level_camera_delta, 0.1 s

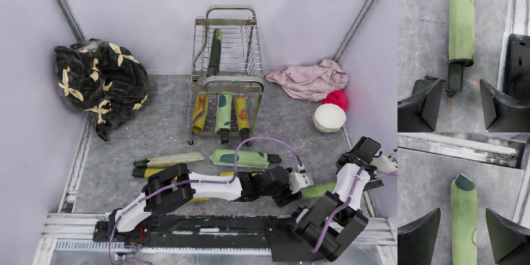R 531 873 315, 63 77 10, 15 0 -99, 63. L 311 886 280, 86 49 14, 16 0 -99, 51. Camera 962, -2 86 51, 100 2 0

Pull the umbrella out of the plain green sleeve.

R497506496498499502501 L500500500500500500501
